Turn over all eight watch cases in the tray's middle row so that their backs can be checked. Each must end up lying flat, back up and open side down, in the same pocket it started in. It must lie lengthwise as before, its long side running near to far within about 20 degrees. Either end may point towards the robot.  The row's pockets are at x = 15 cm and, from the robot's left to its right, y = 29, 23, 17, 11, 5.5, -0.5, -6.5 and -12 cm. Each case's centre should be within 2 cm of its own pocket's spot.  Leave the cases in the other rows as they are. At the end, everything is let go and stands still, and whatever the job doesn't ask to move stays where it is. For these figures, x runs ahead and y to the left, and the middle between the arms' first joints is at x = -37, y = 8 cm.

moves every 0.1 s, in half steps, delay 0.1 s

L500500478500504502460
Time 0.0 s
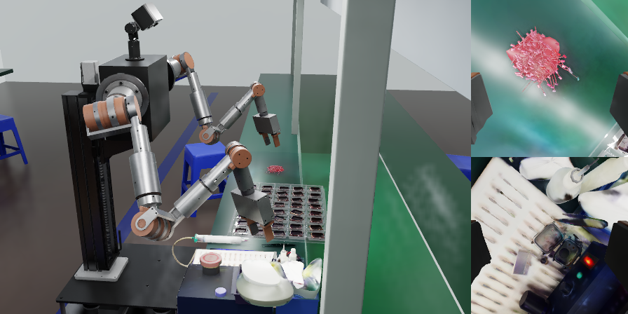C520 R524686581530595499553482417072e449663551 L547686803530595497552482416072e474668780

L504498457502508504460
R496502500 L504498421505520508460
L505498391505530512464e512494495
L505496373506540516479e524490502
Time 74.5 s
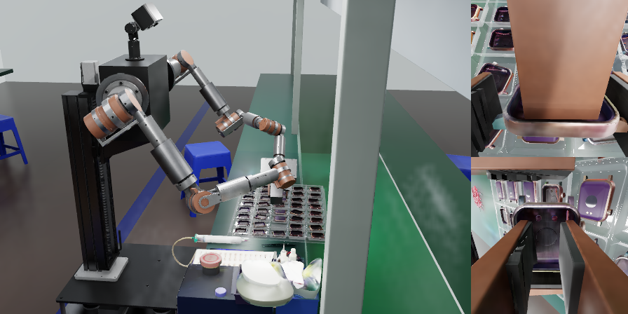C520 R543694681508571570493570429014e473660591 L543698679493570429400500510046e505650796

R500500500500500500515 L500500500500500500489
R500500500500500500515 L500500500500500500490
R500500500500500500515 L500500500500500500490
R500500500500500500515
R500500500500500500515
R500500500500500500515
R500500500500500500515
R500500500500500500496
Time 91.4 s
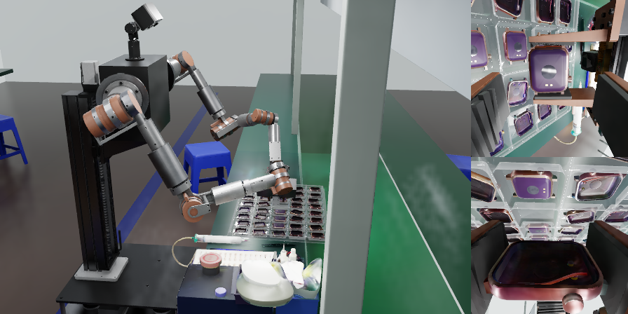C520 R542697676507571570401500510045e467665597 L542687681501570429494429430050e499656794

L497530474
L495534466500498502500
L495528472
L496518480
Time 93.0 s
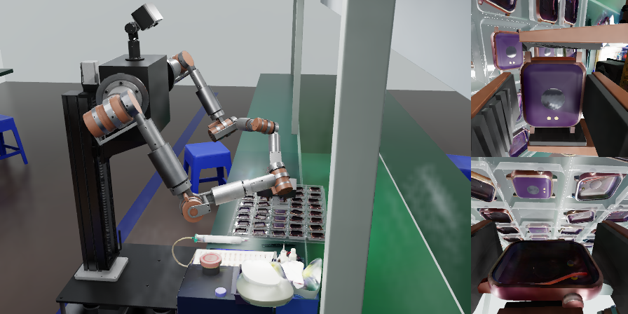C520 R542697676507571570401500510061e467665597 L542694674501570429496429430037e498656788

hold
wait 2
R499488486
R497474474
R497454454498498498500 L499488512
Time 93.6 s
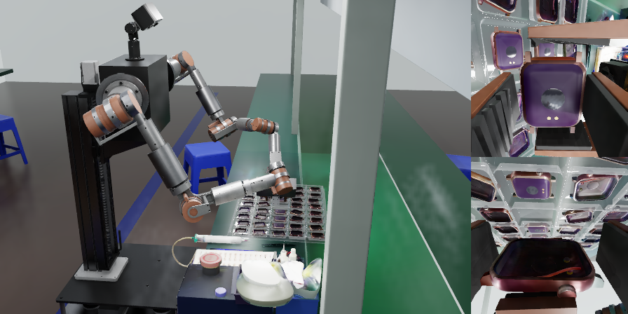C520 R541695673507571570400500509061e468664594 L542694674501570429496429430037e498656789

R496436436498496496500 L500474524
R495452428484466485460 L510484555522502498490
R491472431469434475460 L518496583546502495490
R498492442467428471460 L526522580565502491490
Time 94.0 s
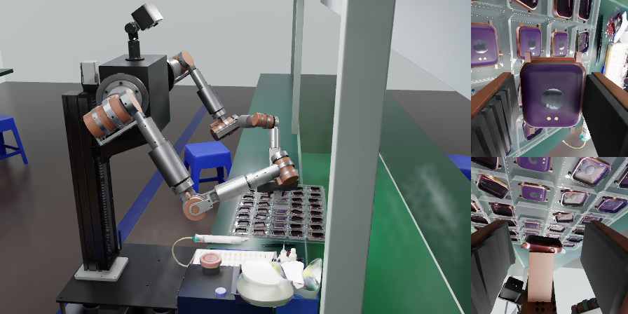C520 R539685659497579562402510482025e474658587 L543692685500582442495442418037e502651788

R497514450467430471475 L529546573579502488490
R493524454465428473495 L523558550573504489490
R494526458467428473500 L517568530563504492490
R494528460467428473500e521474506 L505554514536502496490
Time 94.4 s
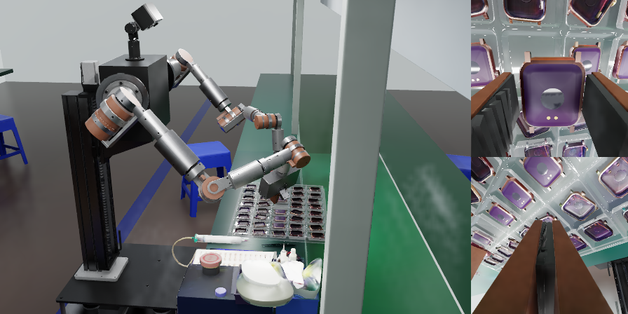C520 R537690650488593535431517430000e484647584 L548706698506600493491494401037e507637775

R494532460465428471500e512482503 L500536498512500499490
R493536469469434475500 L500528500e482512482
R495542470472440477500 L498522500e485516491
R496538482478456484500 L496514498
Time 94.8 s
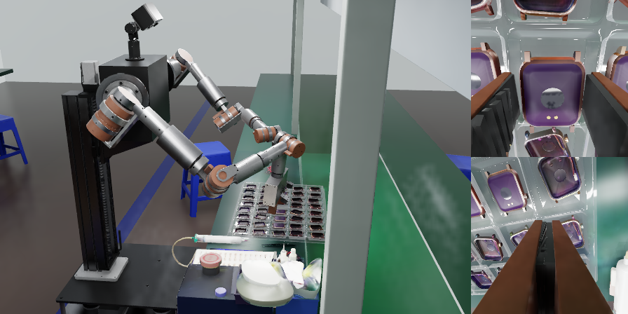C520 R535699642496600507476505403000e486644583 L549712698508600499491499400037e504634766

R497532494487470489500 L498504500
R500518500493486495500
R498506500
hold
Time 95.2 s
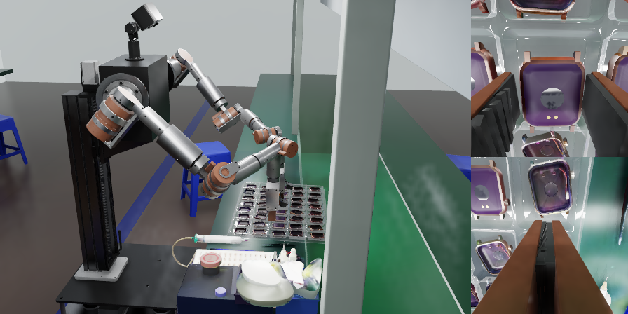C520 R535702641500600500489500401000e486644583 L548713698507600499491499400037e504635766

hold
hold
R514516495500492500500 L500500500500500500514
R527532491500484500500
R527546491500482500500 L500486500500500500496
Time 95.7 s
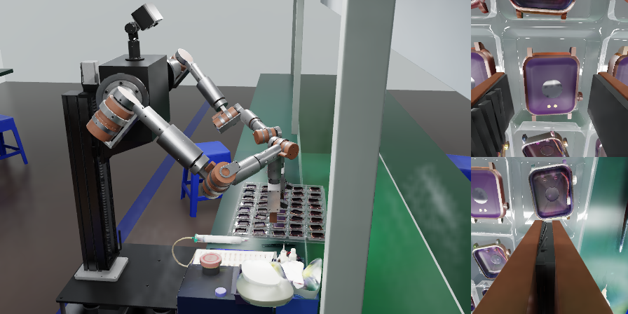C520 R538706640500600500495500400000e486644583 L548713698507600499491499400051e504635766

R525556491500482500500 L500470500500500500490
R512544495500490500500 L502460500
R502530500 L502456500
R500514500500500500530 L502474500
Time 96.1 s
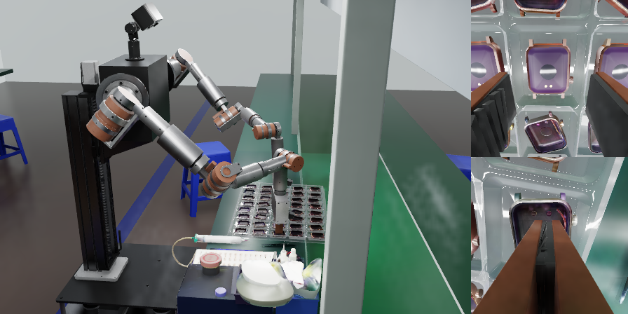C520 R542715639501600501503500400000e486644585 L547705698507600499490499401042e505634766

R498502500500500500530 L502494500
R500498500500500500515
R500500500500500500511
R500500500500500500511
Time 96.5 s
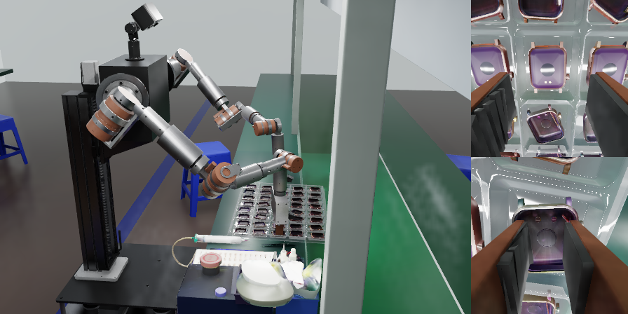C520 R542715639501600501504501400019e485645585 L548704698507600498490499401042e506633767

R500500500500500500511
R500500500500500500511
R500500500500500500511
R500500500500500500511
R500500500500500500511
R500488500500500500511 L500488500495512494524
R500476500500500500511 L500476498491522491524
R501450510514502501511 L500468496483540488507
R502428520530506499511 L499462490478554482500
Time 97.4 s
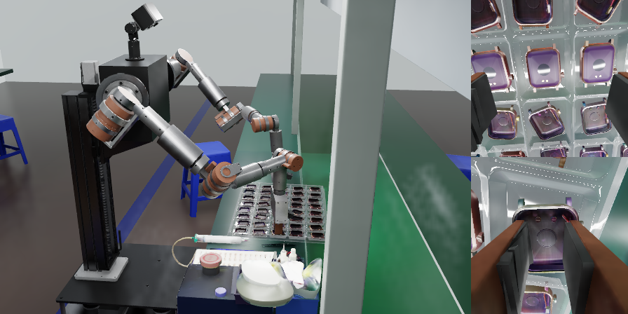C520 R541710640500600504504504400019e484645583 L548699696513599489472492404066e507637775

R506432558556512496511 L496466482474564479500
R503446594578514498511 L491470473472572477500e488550565
R500466597574512499511 L491480471471570475500e479552554
R498476599570512499511e436576519 L486486463470572477500
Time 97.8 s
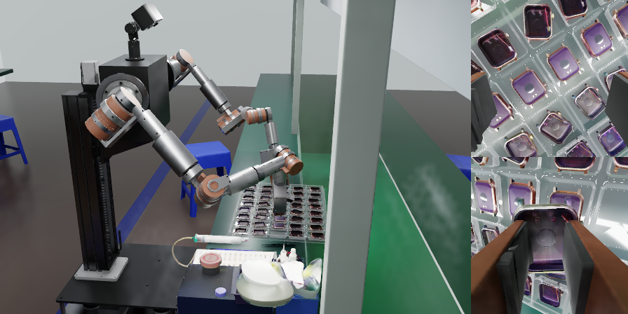C520 R543697657505586551496552414019e478651578 L547691690517590459426484435066e508644789

R495486575546508501511e453556531 L486490465472572477500
R495494551524506502511 L488490463470572477500e495514533
R499496526510502501511 L488492461474564479500e495510513
R499498506502500502511 L488492459476556482500
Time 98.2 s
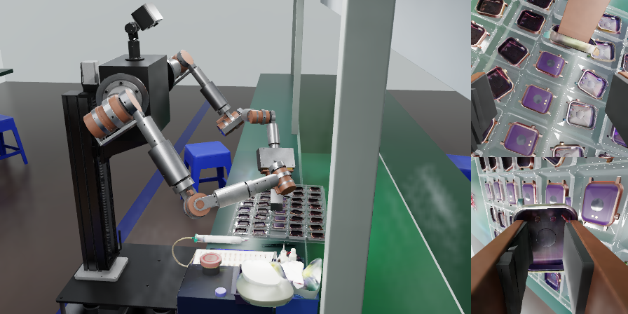C520 R542695670508571570493570429019e471660581 L544689682503576436401492486066e507648796

R500498500500500500511 L491492467482542486500
R500500500500500500511 L495492472487526491500
R500500500500500500511 L494496484494514497500
R500500502500500500511 L500498496
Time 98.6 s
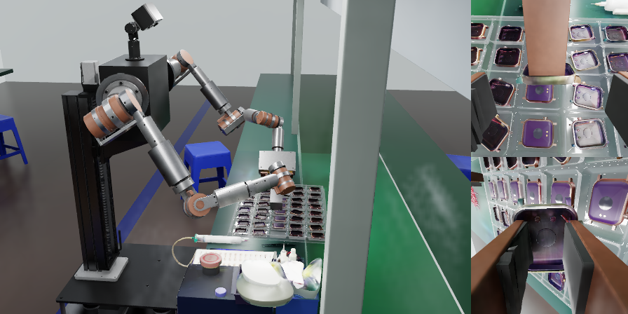C520 R542695670507571570493570429019e471660581 L542689676493570429400499510066e508646795

R500500500500500500511
R500500500500500500511
R500500500500500500510
R500500500500500500510 L501512490
R500500500500500500511 L500526480
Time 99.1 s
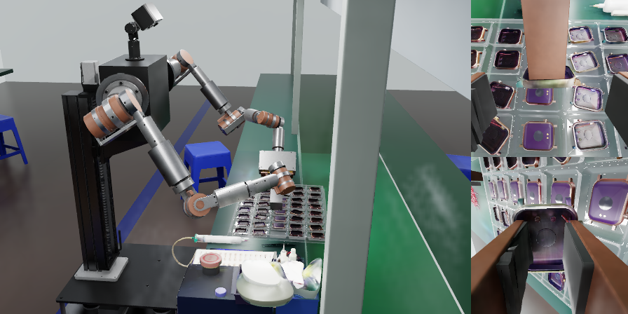C520 R542695670507571570493570429019e471660581 L542690675493570429400499510066e508646793

R500500500500500500510 L499536470
R500500500500500500510 L498542460
R500500500500500500510 L497532466500500500492
R500500500500500500510 L496522478500500500492
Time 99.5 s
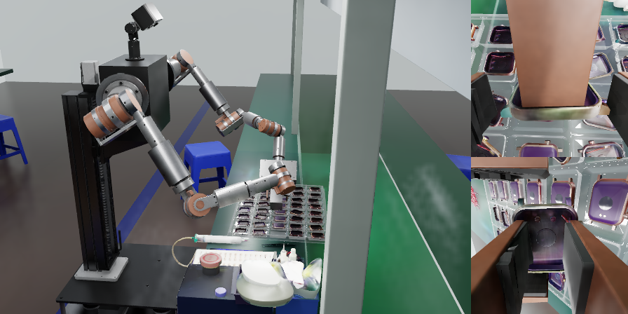C520 R542695670507571570493570429019e471660581 L542697668492570429400499510061e506646787

R500500500500500500510 L497508488500500500474
R500500500500500500510 L498502496500500500476
R500500500500500500510 L500500500500500500489
R500500500500500500510 L500500500500500500489
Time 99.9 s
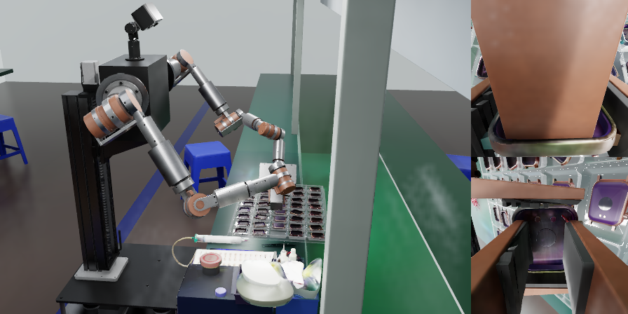C520 R542695670507571570493570429019e471660581 L542699667492570429400499509046e505646785

R500500500500500500510 L500500500500500500489
R500500500500500500510
R500500500500500500510
R500500500500500500510
R500500500500500500510
R500500500500500500496
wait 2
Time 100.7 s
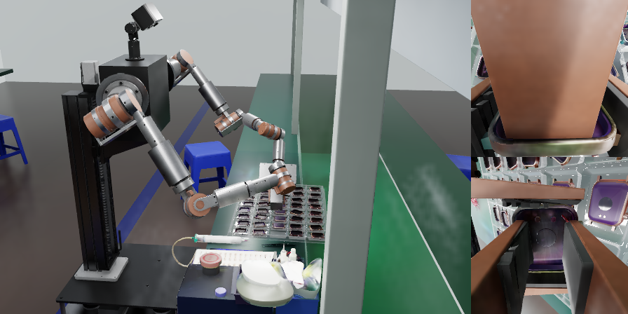C520 R542695670507571570493570429016e471660581 L542699667492570429400499509046e505646785

hold
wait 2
R499494494
R499488488
R500478478
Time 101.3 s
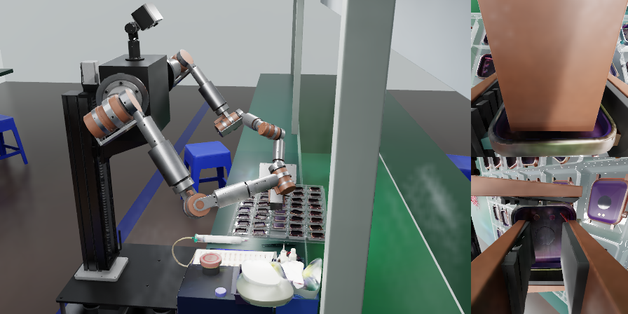C520 R541694669507571570493570429016e471660580 L542699667492570429400499509046e505646785

R499470470
R499472470 L500500500502484516490
R497474472 L500500500503466534490
R498484482 L500500498506444556490
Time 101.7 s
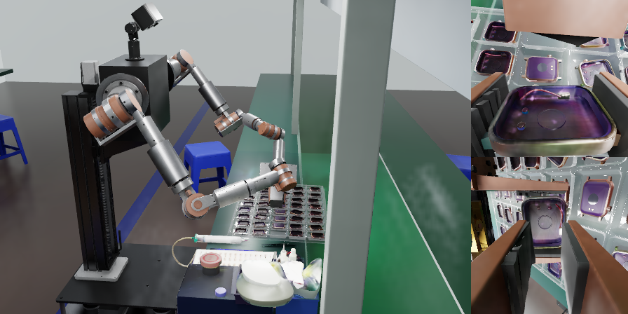C520 R541688663507571570493570429016e471658576 L542698667493570429401487497046e504647784

R501492492 L500500498507428572490
R500496498 L498500498508424576490
L498500500508422578490
R500500498500500500534 L500498500508422578490
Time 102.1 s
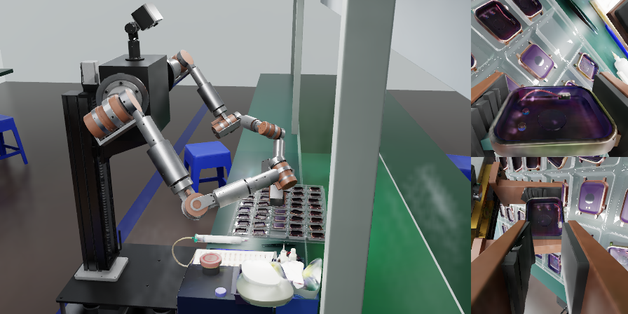C520 R541687662507571570493570429016e471658575 L542698667494570429442440445046e501649782

R500500500500500500534 L500498498506422578490
R500500500500500500514 L500500498506420578490e487508489
L498500498508422578490e491506491
L500500500508422578490
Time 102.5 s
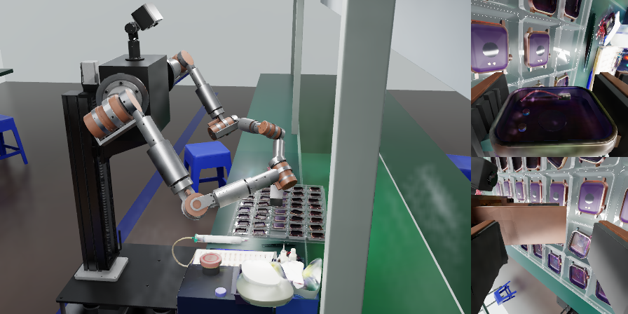C520 R541687662507571570493570429051e471658575 L542698667494570429525432431046e497652778

L500498498508422578490
L498500498508424576490
L498500498506424576490
L500500498505430570490e495502494
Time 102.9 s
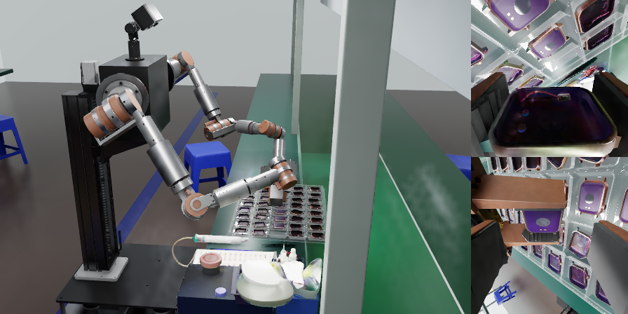C520 R541687662507571570493570429051e471658575 L542698667494571429589472464046e493653774

L500500498507436566490e504498502
L500500502505466534490
L500498498500494504490
hold
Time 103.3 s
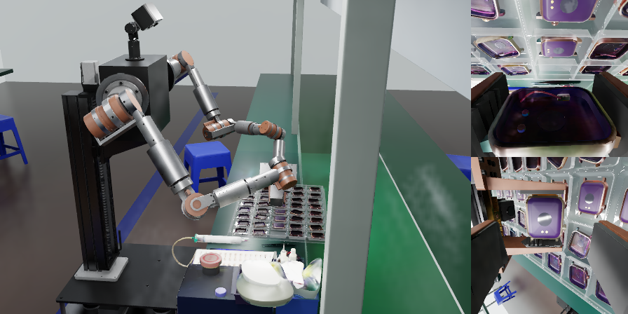C520 R541687662507571570493570429051e471658575 L542698667494571430600500491046e492654774

hold
hold
R503510512
R504518524500502502500
R503526534
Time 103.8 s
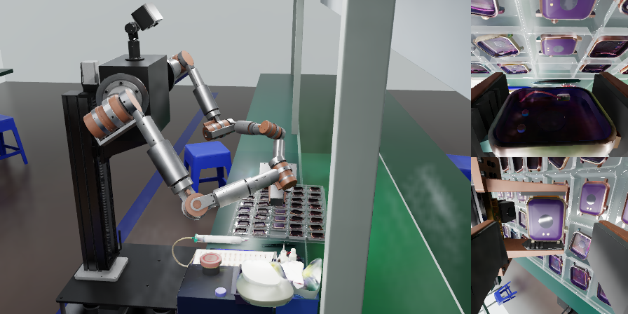C520 R542688663508571570492571430051e471658577 L542698667494571430600500491046e492654773

R502536540500502502500
R501528534
R500520524
R501510510500500500475
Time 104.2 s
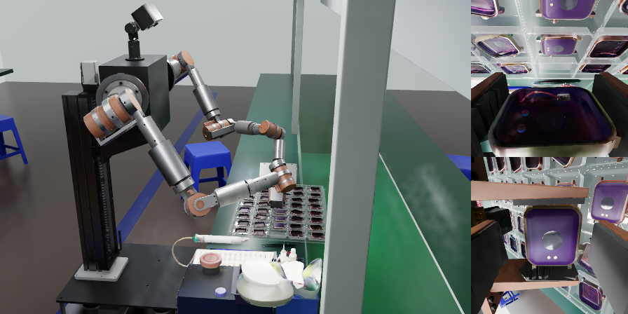C520 R542694670508571570490571430051e471660581 L542698667494571430600500491046e492654773

R500502502500500500475
R500498502502500500489
R500500500500500500489
R500500500500500500489
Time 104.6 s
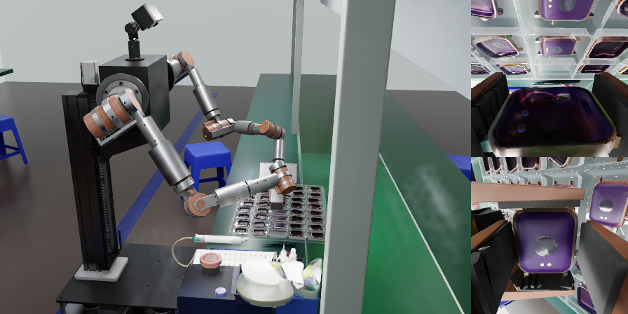C520 R543695670508571570491570429037e471660582 L542698667494571430600500491046e492654773

hold
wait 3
L500500500500500500514
L500500500500500500514
L500500500500500500506
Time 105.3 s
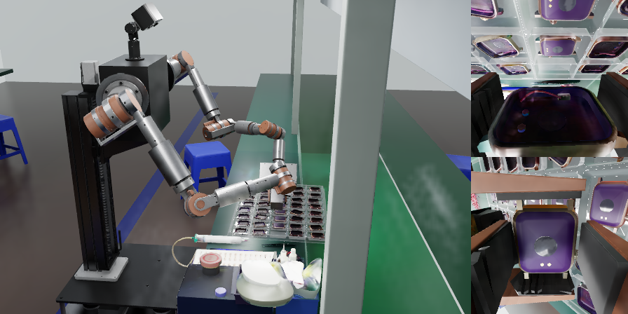C520 R543695670508571570491570429037e471660582 L542698667494571430600500491059e492654774

hold
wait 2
L502484516
L503468532
R499486486 L507448554
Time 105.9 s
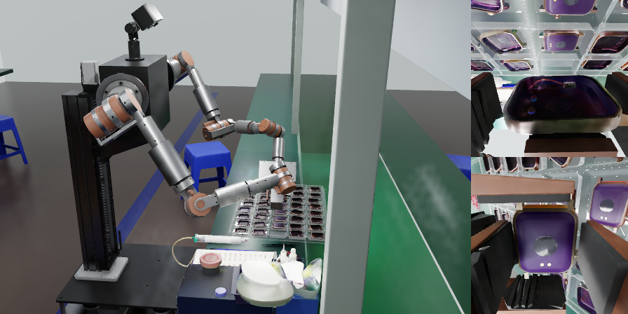C520 R543695670508571570491570429037e472659581 L542694669493571430600500490059e493654777

R497474472 L509432571e531504569
R498484438476500502490 L510442559e533498565
R497494408454500505490 L507462546
R500520400432498505490 L504484522
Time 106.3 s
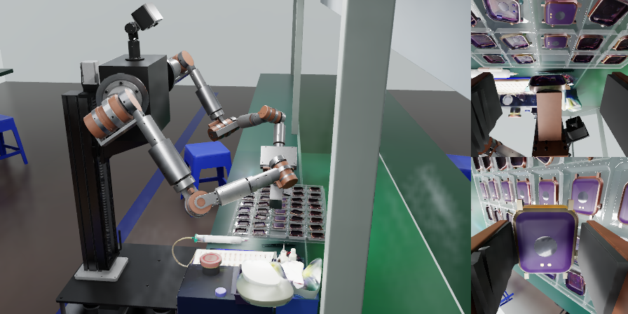C520 R541691658505581558489558419037e476654578 L543683682493571430600500491059e497655786

R506546395416496504490 L503496506
R505562425428496503490
R505572449438498504490 Le514492515
R502560478464498504490 Le514492517
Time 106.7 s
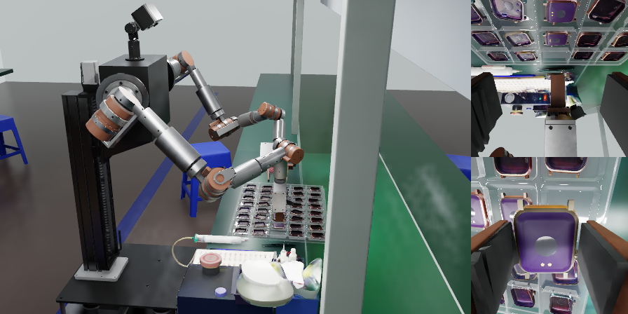C520 R541705640501600505489506401037e485645581 L543682682493570429600500491059e498655788

R500540498488498501490
R500532500e489516515
R498524502e489516511
R496514502
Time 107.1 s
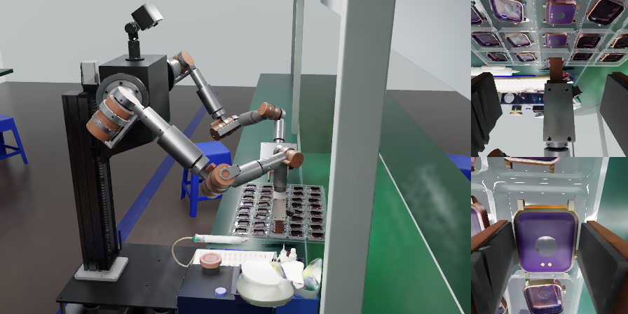C520 R541712640500600499490500401037e485645587 L543682683494571430600500491059e499655789

R498504498
hold
hold
hold
R500500500500500500514
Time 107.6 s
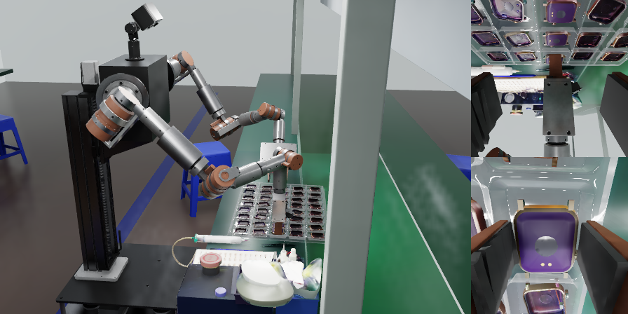C520 R541713640500600499490499401037e485646587 L543682683493571430600500491059e499655789

R500500500500500500505
hold
hold
hold
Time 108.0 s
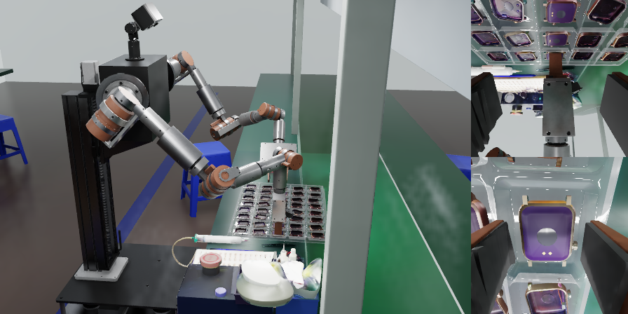C520 R541713640500600500490500401041e485646587 L543682683493571430600500491059e499655789

hold
R500488500
R500478500
R502460500
R502446500
R502452502
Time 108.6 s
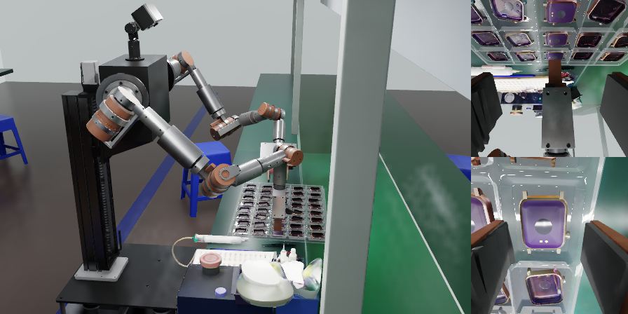C520 R541706640500600499490499400041e486644587 L543682683493571430600500491059e499655789

R502462500
R502480500
R502494500
hold
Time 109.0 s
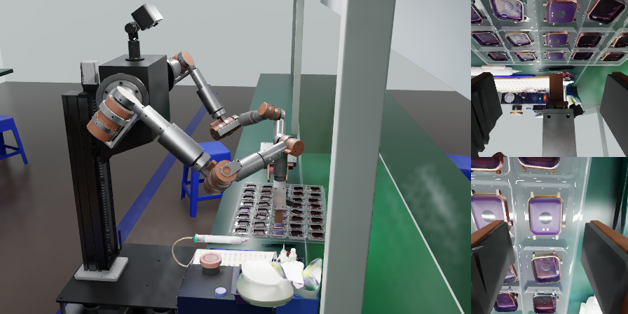C520 R541701640500600499490499400041e487642586 L543682683493571430600500491059e499655789

hold
hold
hold
hold
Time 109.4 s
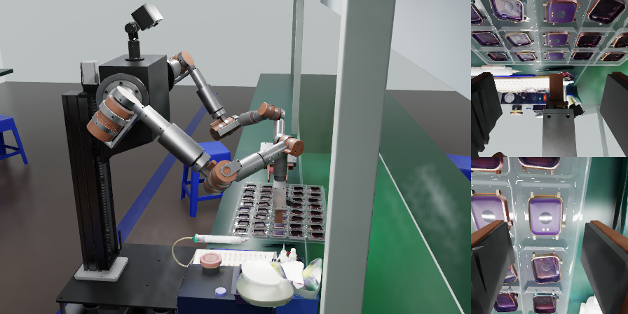C520 R541701640500600499490499400041e487642586 L543682683493571430600500491059e499655789

hold
hold
hold
hold
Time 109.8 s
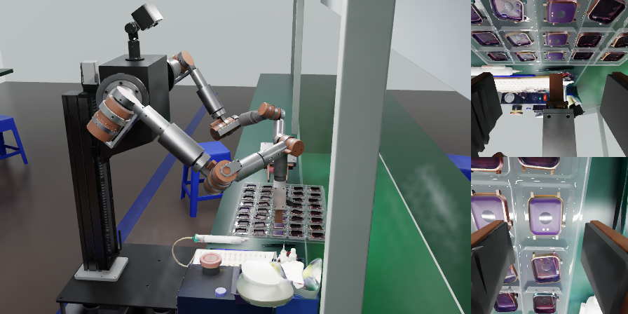C520 R541701640500600499490499400041e487642586 L543682683493571430600500491059e499655789

hold
hold
hold
hold
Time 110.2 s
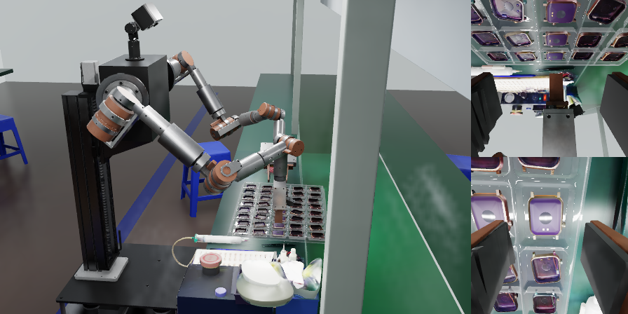C520 R541701640500600499490499400041e487642586 L543682683493571430600500491059e499655789

done
